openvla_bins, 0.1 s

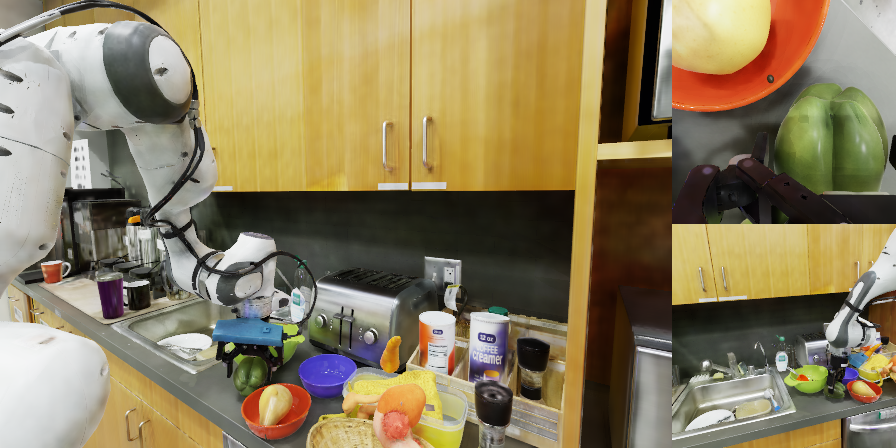R -202 358 802, -10 97 20, -99 -10 -3, 87. Camera 482, -2 -99 -11

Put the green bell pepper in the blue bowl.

128 128 128 128 128 128 254
